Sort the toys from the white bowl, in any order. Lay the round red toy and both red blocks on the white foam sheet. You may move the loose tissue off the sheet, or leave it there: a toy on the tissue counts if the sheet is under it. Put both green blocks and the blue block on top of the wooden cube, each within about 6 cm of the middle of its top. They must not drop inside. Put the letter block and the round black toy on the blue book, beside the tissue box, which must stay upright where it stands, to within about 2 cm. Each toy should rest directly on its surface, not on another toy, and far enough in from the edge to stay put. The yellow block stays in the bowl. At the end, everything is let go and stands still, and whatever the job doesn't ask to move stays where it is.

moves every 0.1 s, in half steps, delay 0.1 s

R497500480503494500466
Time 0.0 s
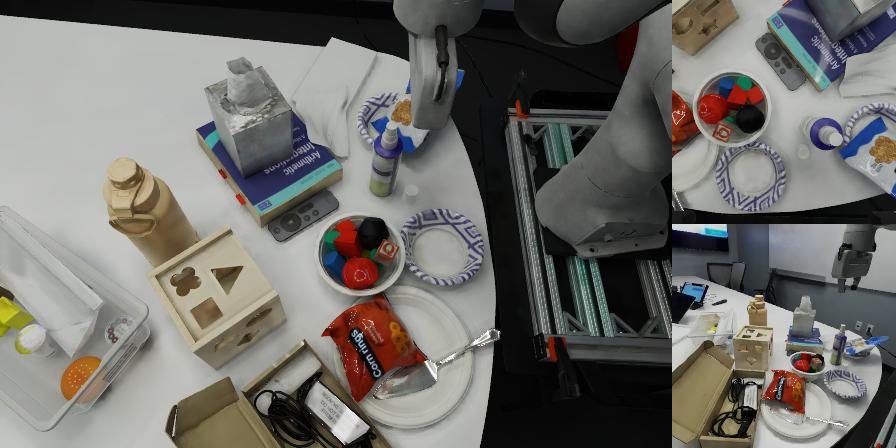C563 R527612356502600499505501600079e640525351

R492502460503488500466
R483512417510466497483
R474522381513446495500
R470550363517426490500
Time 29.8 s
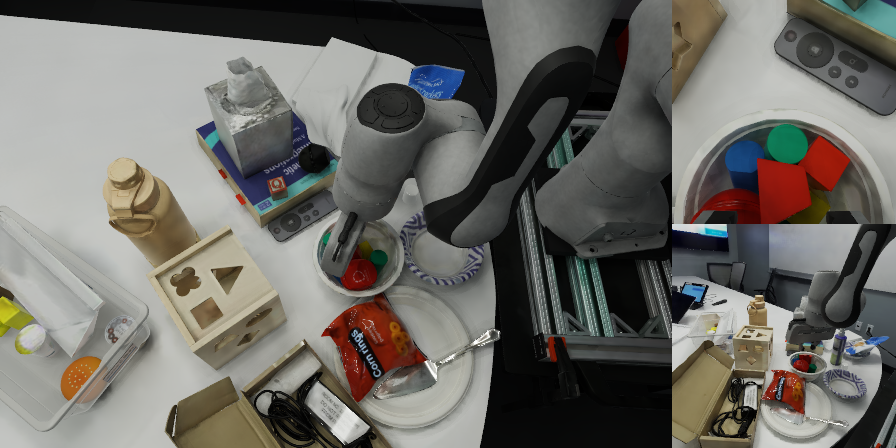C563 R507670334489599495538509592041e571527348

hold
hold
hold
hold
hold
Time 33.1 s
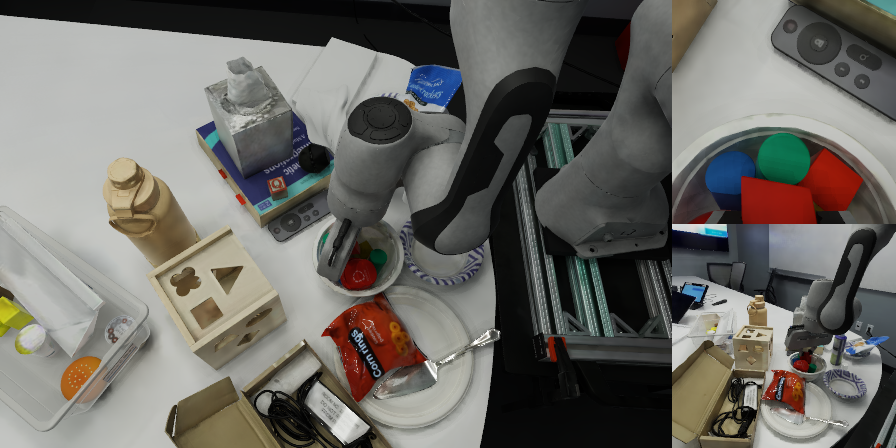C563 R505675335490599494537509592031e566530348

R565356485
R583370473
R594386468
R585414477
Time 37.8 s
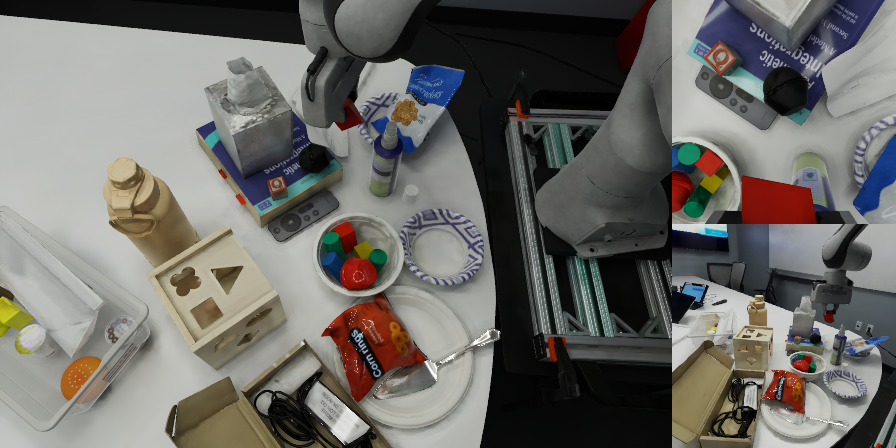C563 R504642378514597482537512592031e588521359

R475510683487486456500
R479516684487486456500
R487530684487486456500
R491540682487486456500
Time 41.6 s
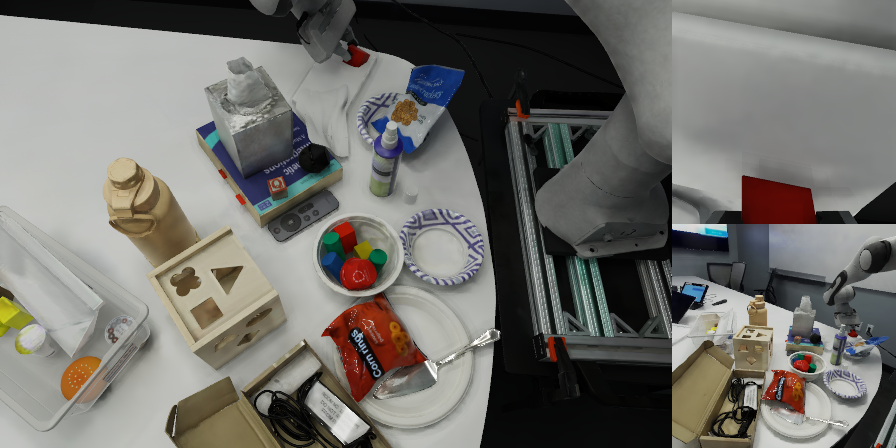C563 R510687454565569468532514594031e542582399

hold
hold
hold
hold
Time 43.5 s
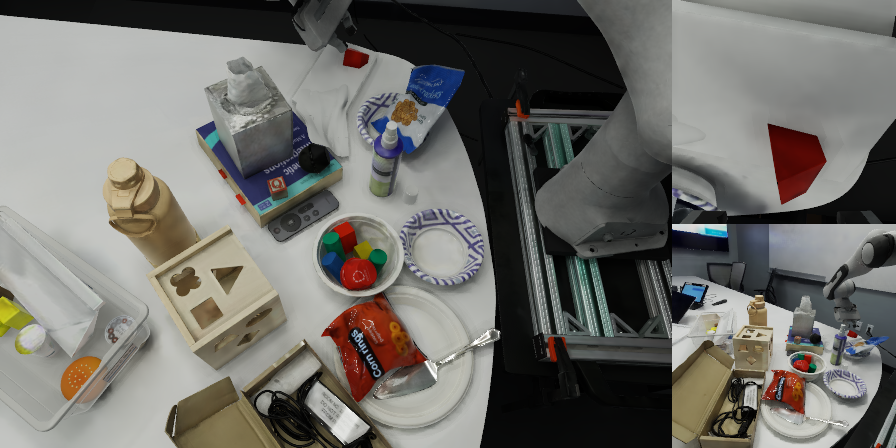C563 R507676453564570467531515594056e544575397

R492396342494494518513
R506416315494492523500
R517438301492492529500
R523452298490492532500
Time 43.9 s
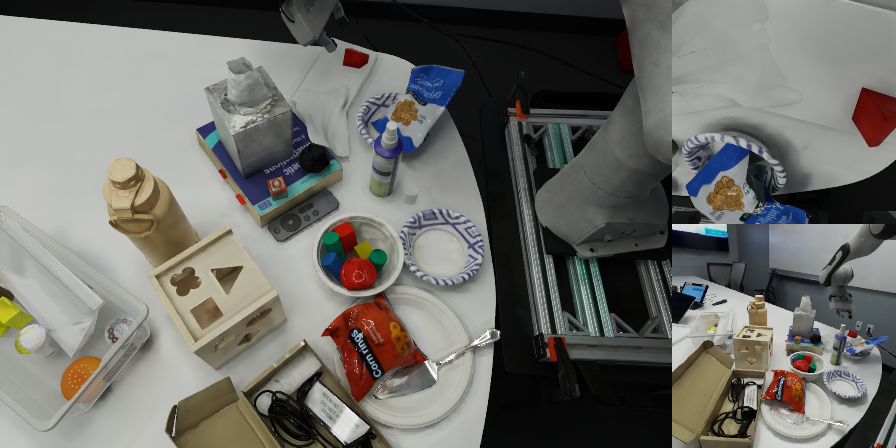C563 R503661434559575470525519595074e549555387

R528464299490494535500
R527472303489494536500
R525482307491494537500
R520488310491492537500
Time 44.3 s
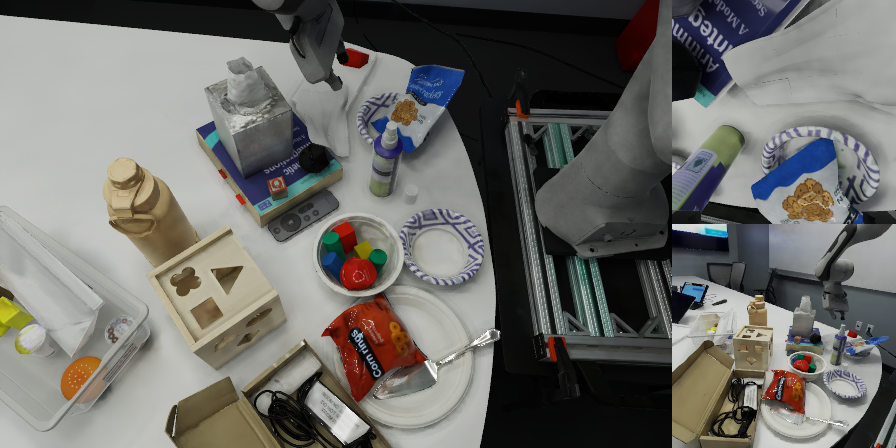C563 R504656404548583471514526596074e560537374

R516492312492492539500
R512492314492492539500
R511492316492490536500
R511490319492490536500
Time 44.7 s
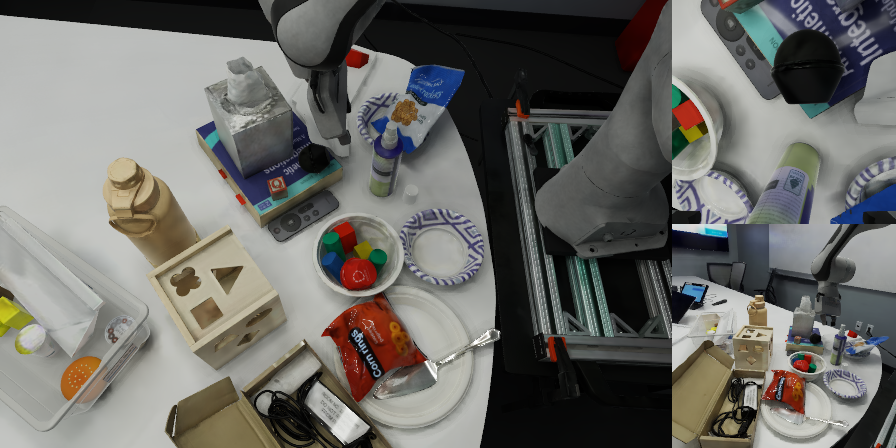C563 R506656375535589472502529596074e571528364

R509496322493490534500
R506502323494490533500
R507526335493492527500
R505550344494494523500
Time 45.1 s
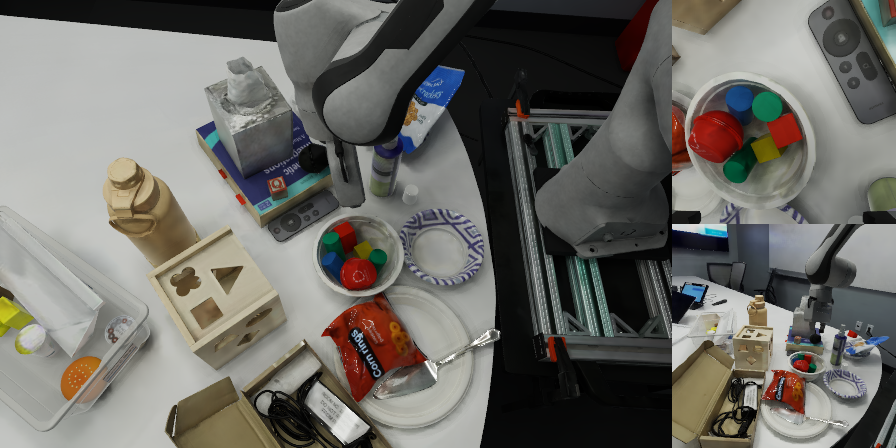C563 R508657346522594473490530595074e578524355

R504572380494498515500
R501590412494500508500
R494588449494502501500
R487582474494502498500
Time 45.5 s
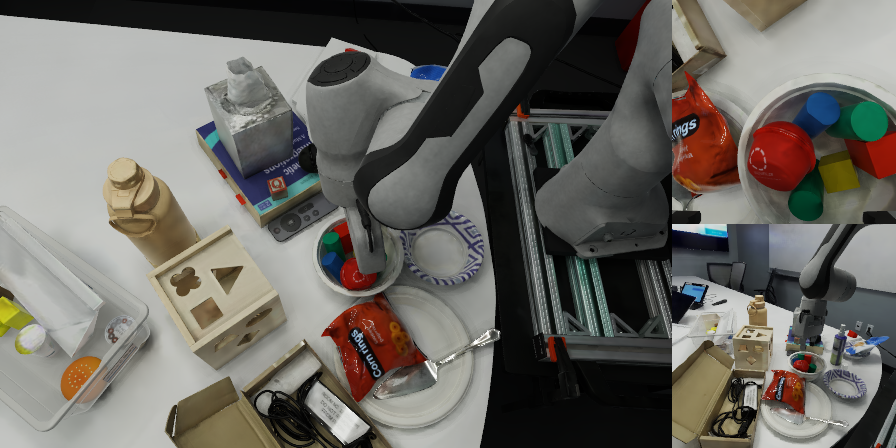C563 R512665327514595474484528595074e576525350

R479558488494504498500
R474536491493504500500
R468518490492504501500
R468510490492504501500
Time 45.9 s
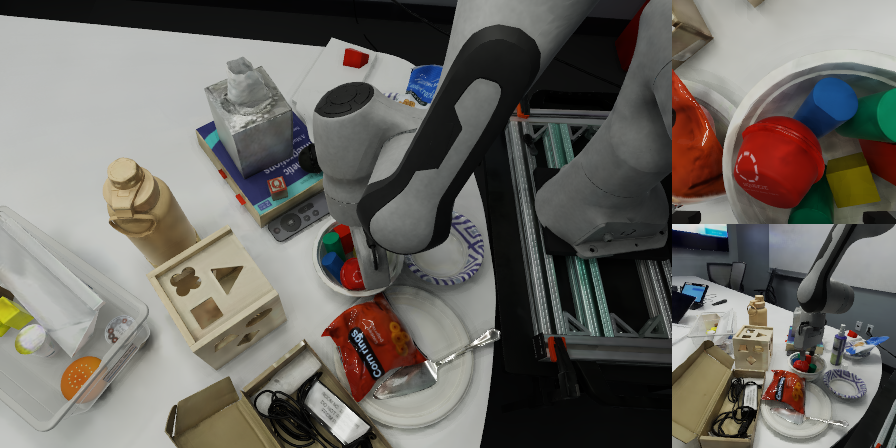C563 R513672326515595475484528595074e569528349

R470508491492504501500
R471510492493504500500
R476512493493504500500
R483512496
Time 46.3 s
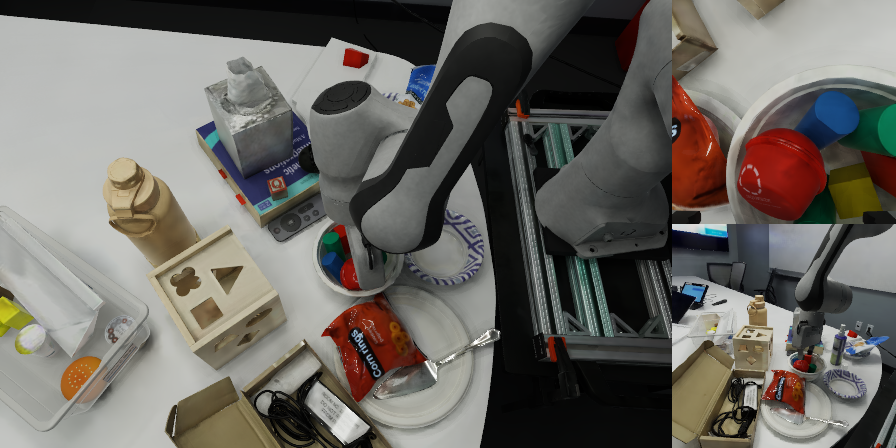C563 R511672325514595472485530594074e568529349

R491510499
R497506500
hold
R503496502
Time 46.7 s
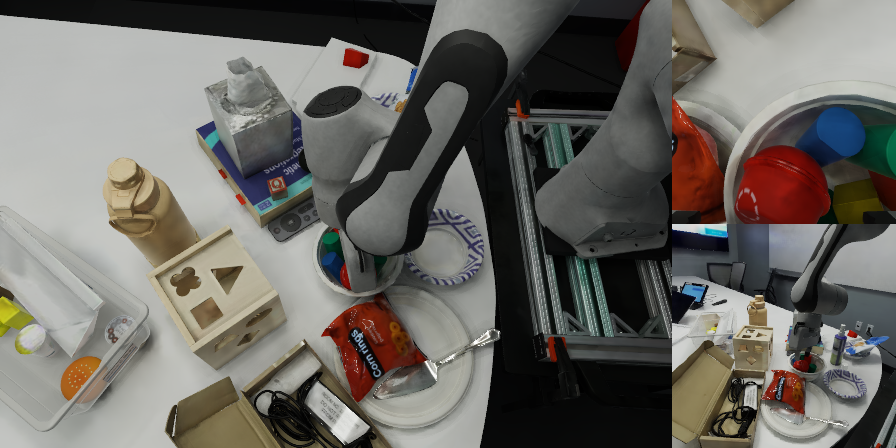C563 R509674324514595470486531594074e565530350

R504492501
R503492500
R503492500
R503492500
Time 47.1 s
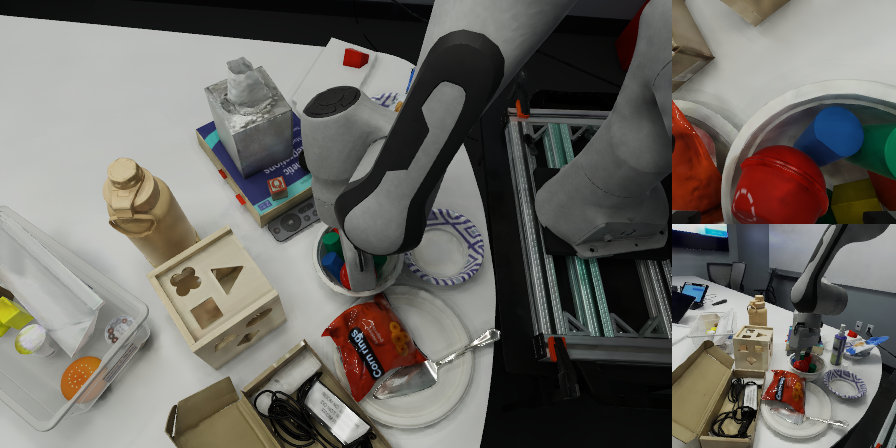C563 R509674325514594470486532594074e565531350

R502492501
R502492501
R502492501
R503494502
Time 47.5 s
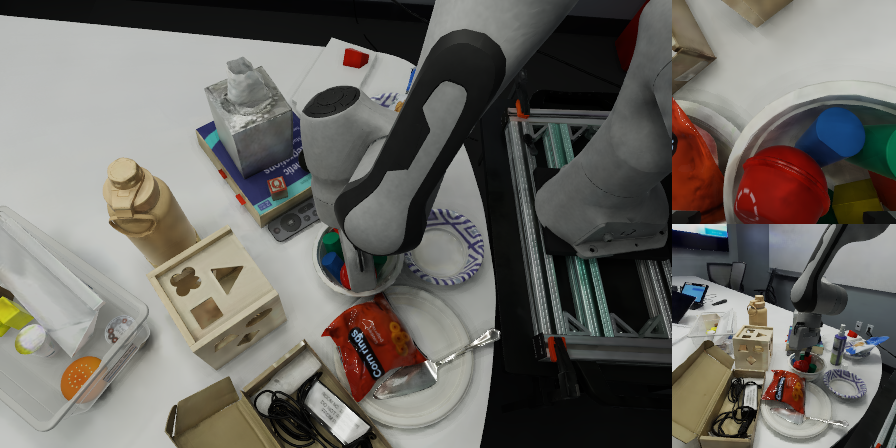C563 R509674324514594470486532594074e565530349

R504498501
R506500502
R506502502
R506502502
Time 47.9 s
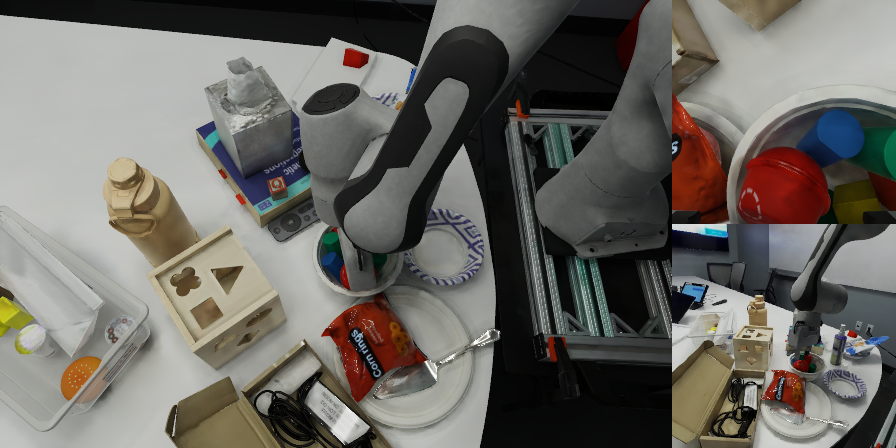C563 R509673324514594470486532594074e566530349

R506502502
R504502501
hold
hold
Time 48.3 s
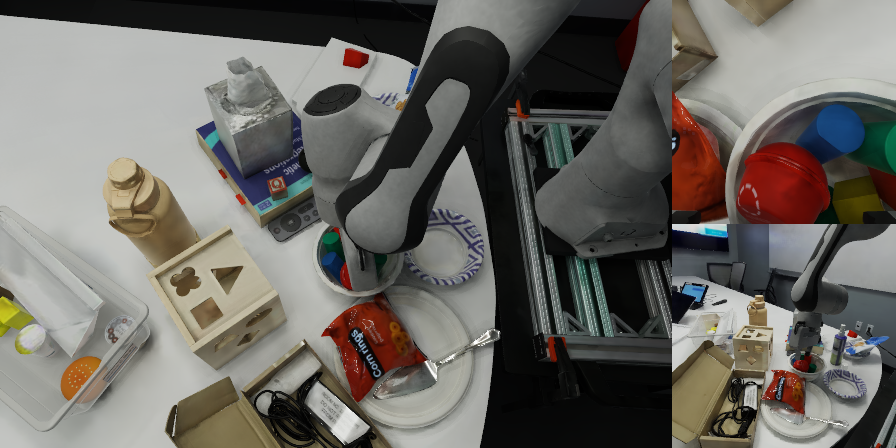C563 R510673325514594470486532594074e566530349

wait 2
R500512497
R500524493
R501534491
R501542488
R502550487
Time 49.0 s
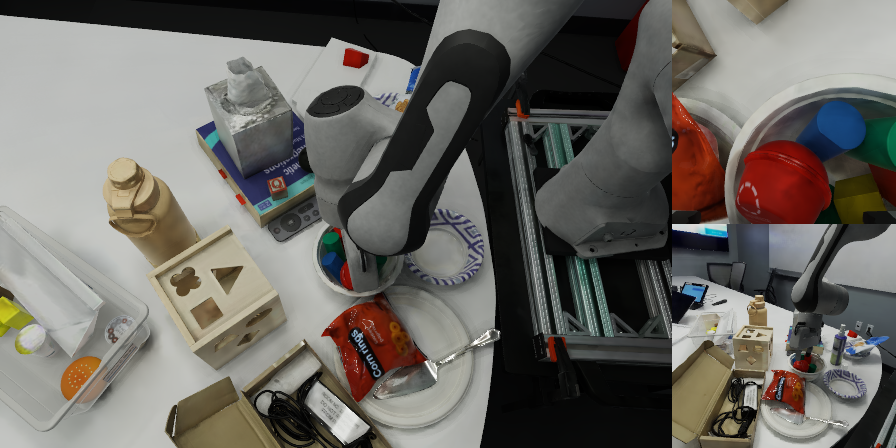C563 R510674324514595470487531594074e565530349

R500552486
R499550484
R496546485
R492536487
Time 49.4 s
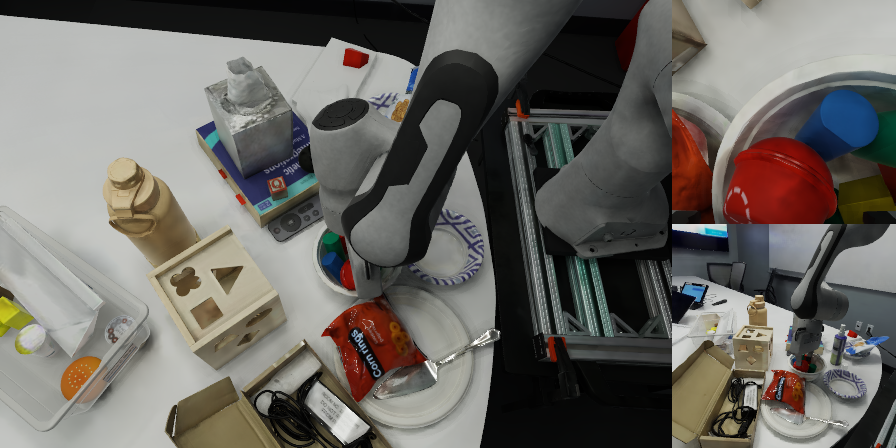C563 R512678324514595471487531594074e562532349

R489528487
R486522488
R485518490
R485518490497498500495
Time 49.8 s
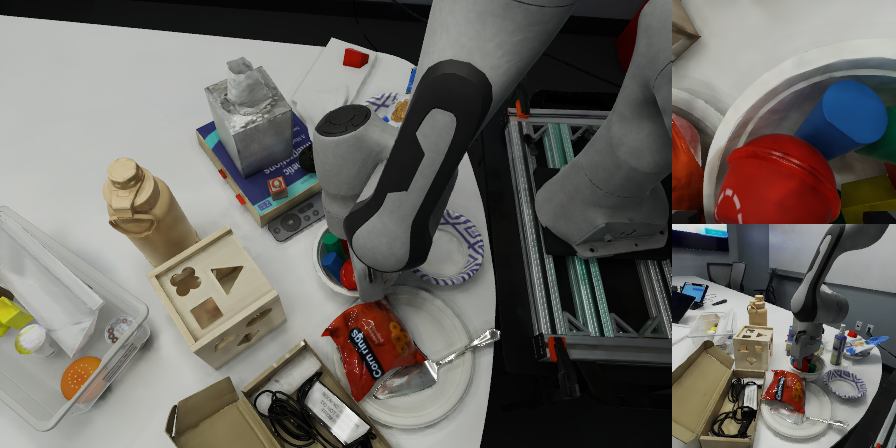C563 R513680323514595472487530594074e561533349

R485518490497498500495
R485518490497498500489
R487516494498500499489
R492512497500500500489
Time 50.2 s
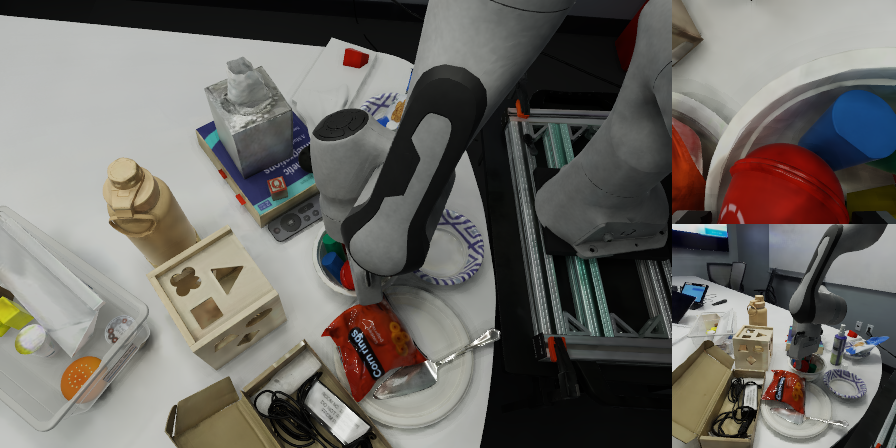C563 R512681322514595471486531594064e559534349

R494506501500500500489
R496506502500500500495
R498504503500500500495
R502492504501502498495
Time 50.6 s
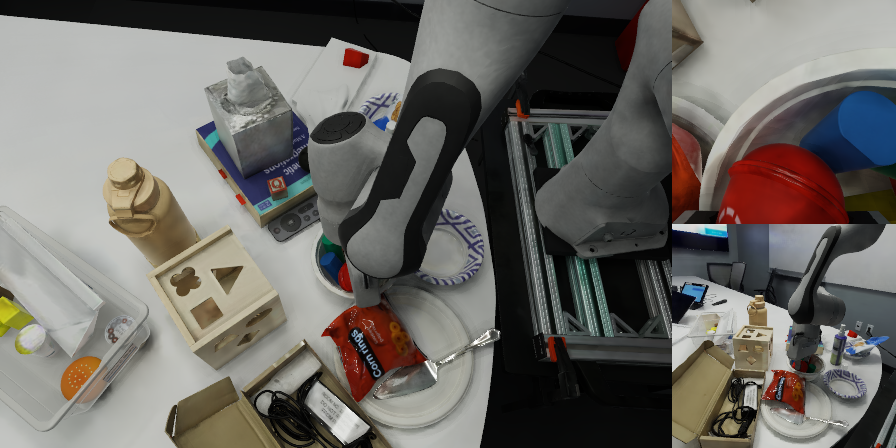C563 R511682322514595471486531594057e558535349

R508478506502504494505
R507460505502504494500
R507442505
R505408503502502497500
R505376506
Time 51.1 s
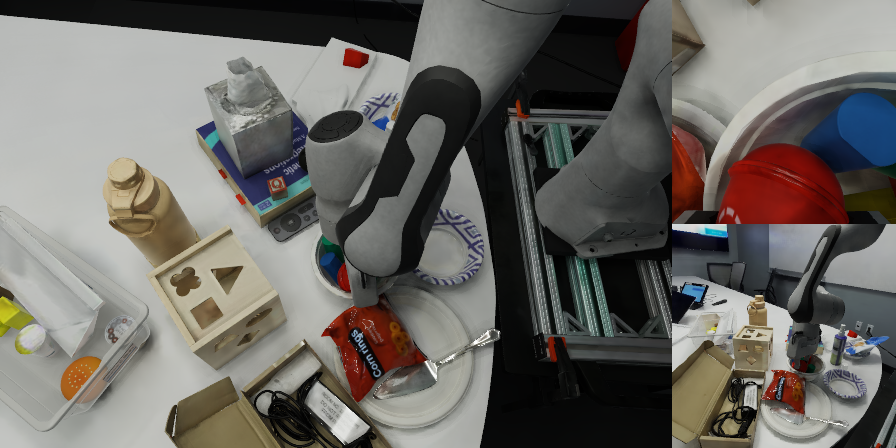C563 R511681321515594470487532594057e559535349

R528360515503498500500
R555354527503498502500
R579368537506498502500
R596384544507498500500
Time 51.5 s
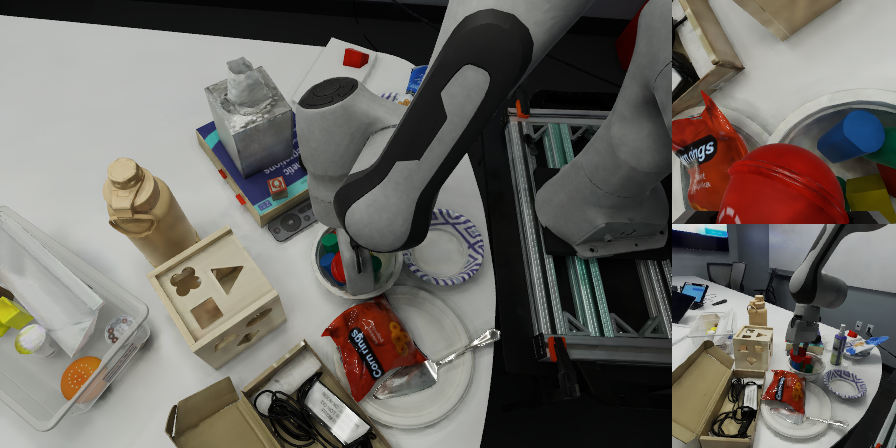C563 R509666321514594468486534593057e572527349

R591410541508500499500
R581430538507500497500
R562454530507502497500
R547470524507502497500
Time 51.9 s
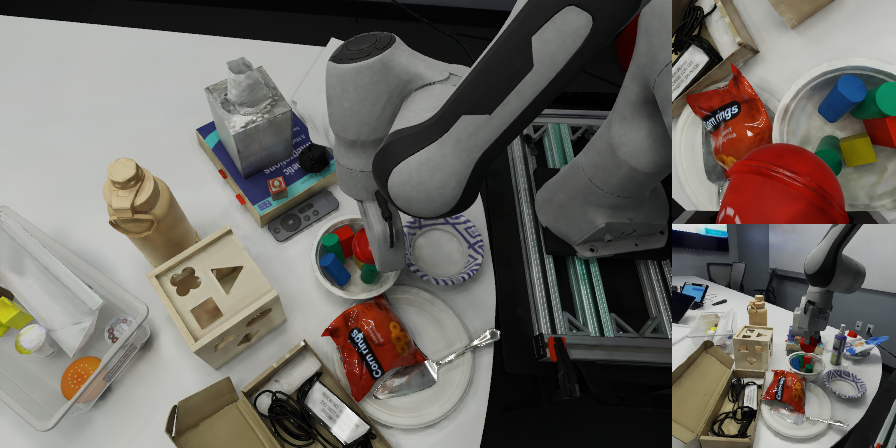C563 R516655324513594468485534593057e588521348

R538480519506502495500
R534484517506502495500
R533486516506502495500
R530484516506502495500
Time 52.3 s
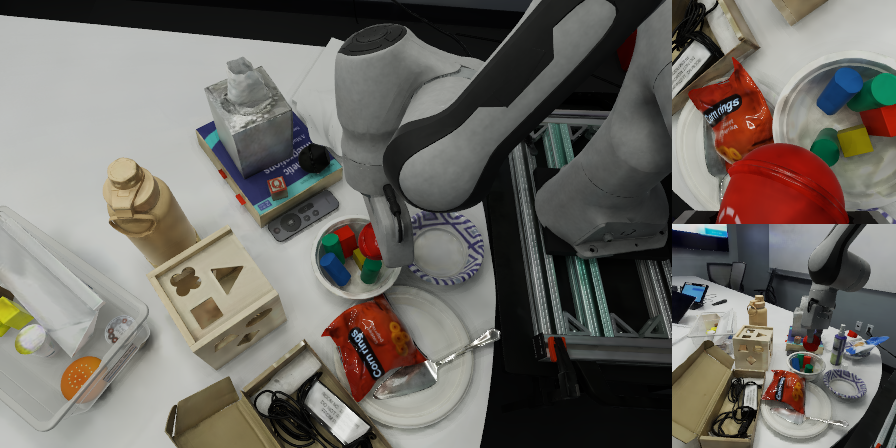C563 R518653325513594469485533593057e592520348

R527484514
R517480510
R507482505
R502486501
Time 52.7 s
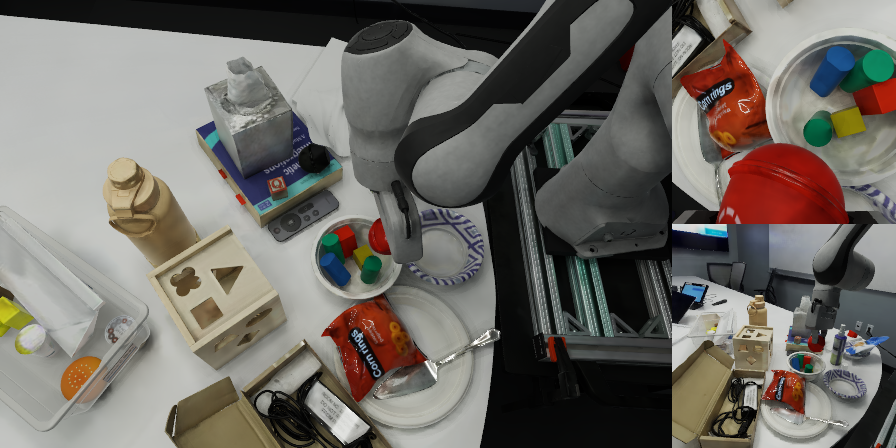C563 R522652327515594471487531594057e595519348

R498494499
R497502498
R497506498
R496506495
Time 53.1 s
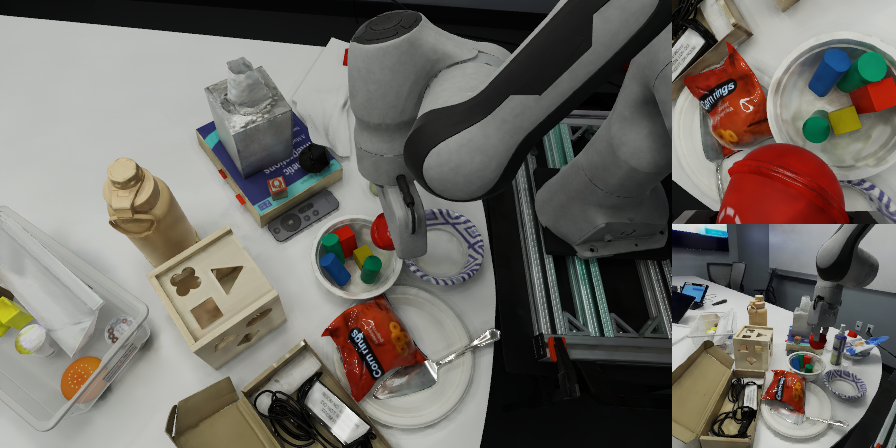C563 R522650327514595471486531594057e598519348

R496506495
R496506495
R495506497
R497506498
R496506499
R496506499
R494504498
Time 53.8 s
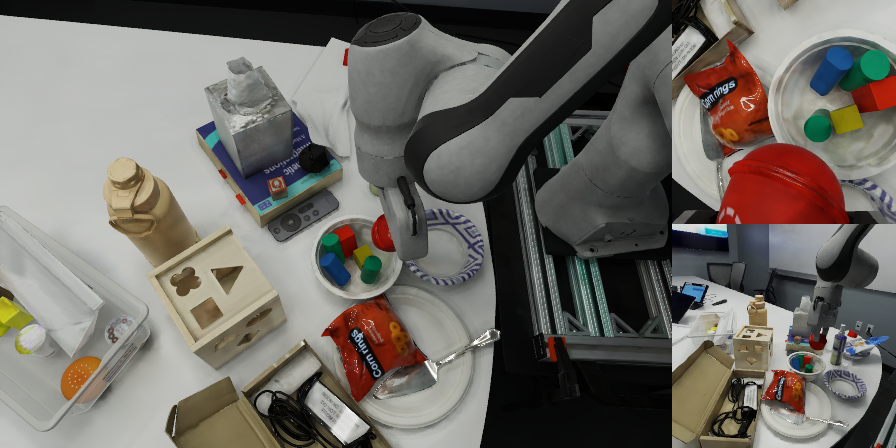C563 R523651327514595471486531594057e598519348

R493502500
R491500499
R491498499
R494500498
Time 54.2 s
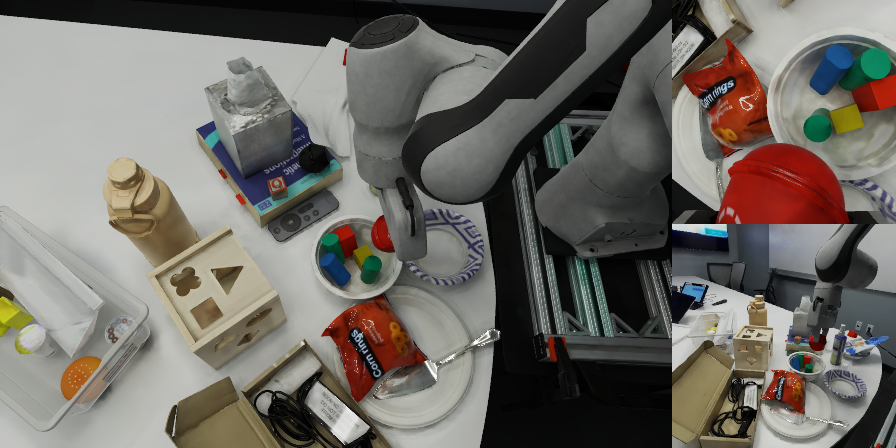C563 R523651327515595471486531594057e597519348

hold
hold
hold
hold
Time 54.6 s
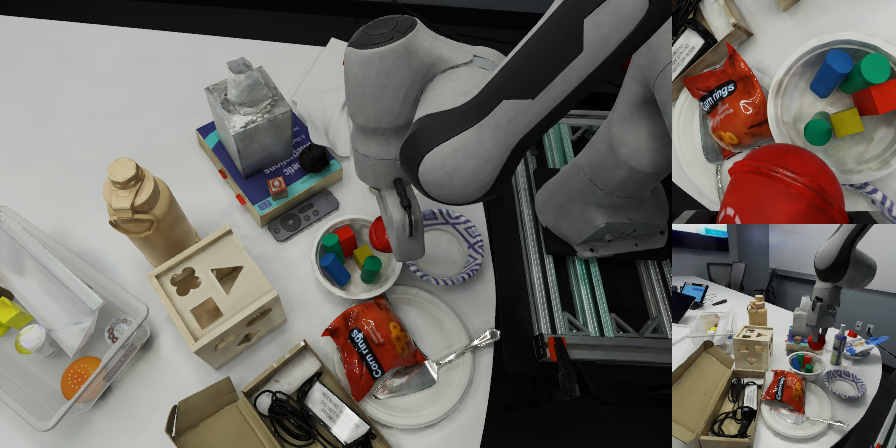C563 R522651327514595471486531594057e596519348

hold
R495486514
R491474526
R477468570501500496500
R466464606500500493500
R456468645501500488500
R447474664500500486500
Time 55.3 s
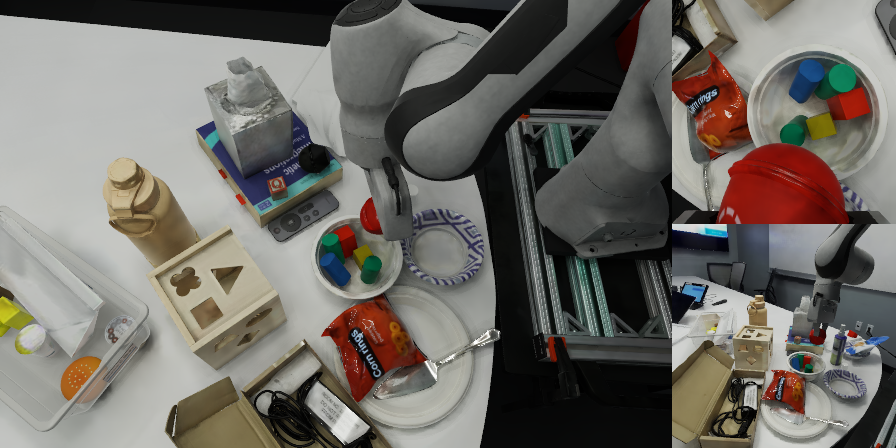C563 R518649336515595473486529595057e595519351

R444486671500498483500
R440498671500498480500
R437506668501498478500
R433508666499496477500
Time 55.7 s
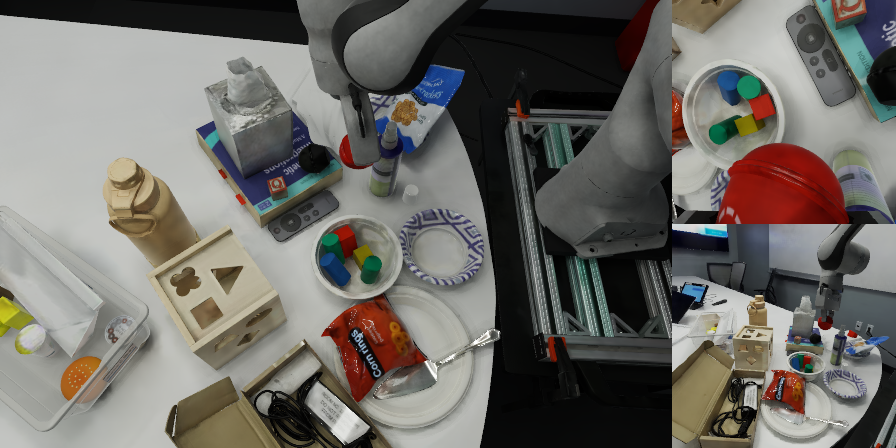C563 R510645363521595475490527596057e589521356

R433508666500496476500
R433508666500496476500
R438514670499496477500
R444520671499496477500
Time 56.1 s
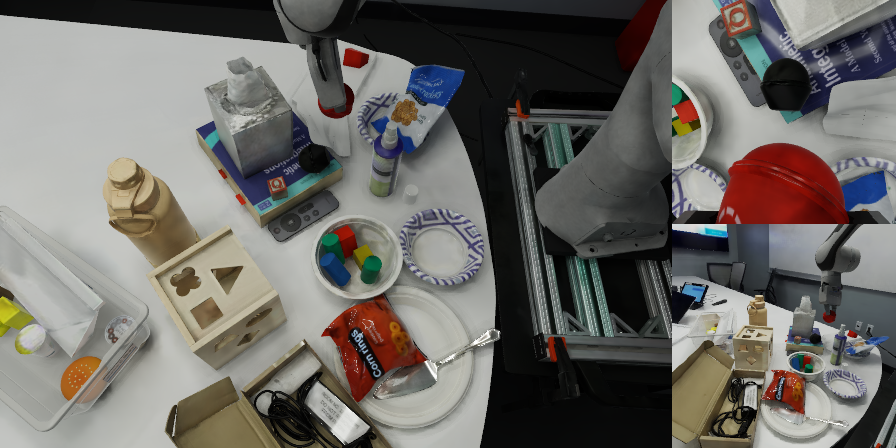C563 R501646388531593478493525597057e575526365

R456532672498496479500
R464542671498496479500
R477558667498496482500
R486570662498496482500
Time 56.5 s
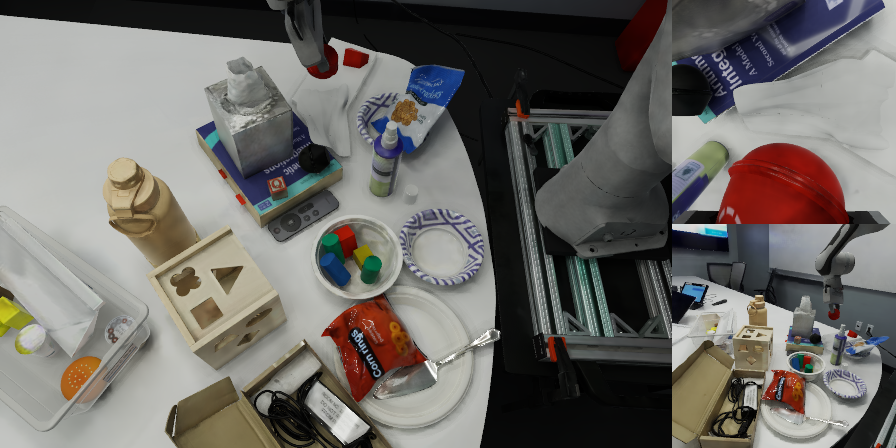C563 R496651412539590481496523597057e562535373

R497588645496496485500
R503602630495496487500
R509604590494496491500
R513600558493496495500
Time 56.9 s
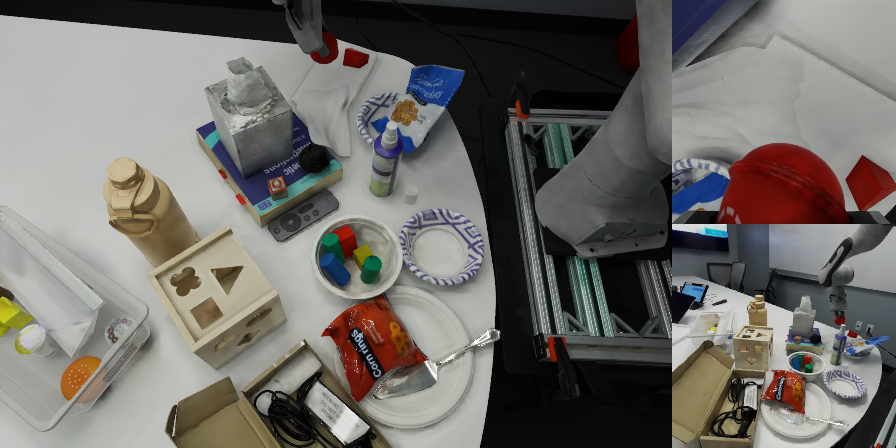C563 R496667437546587483497521598057e550551384

R509574526494496498500
R503550510496496502500
R498516503495496504500
R496494502495498504500
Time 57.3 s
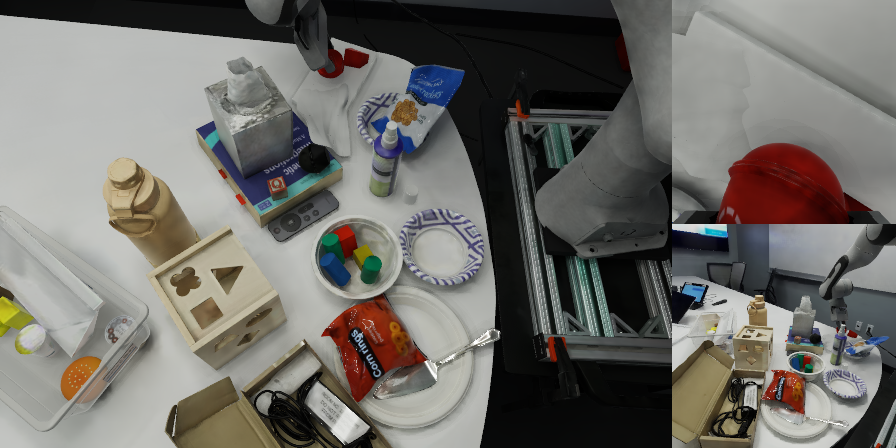C563 R499681441549585482498521598057e545562389

R494482501495498504500
R493480503495498504500
R494482501495498504500
R497482500495498504500
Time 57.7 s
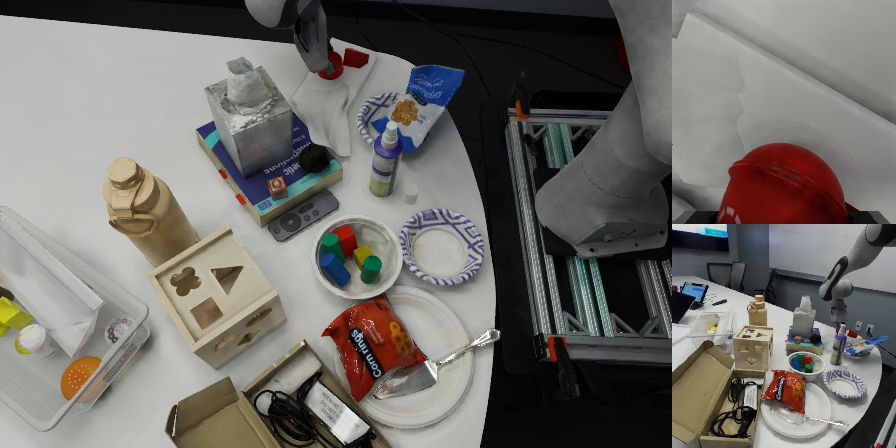C563 R499682442549586483497521598057e545562390

R502492497495498504500
R505502493
R507508490
R508514489
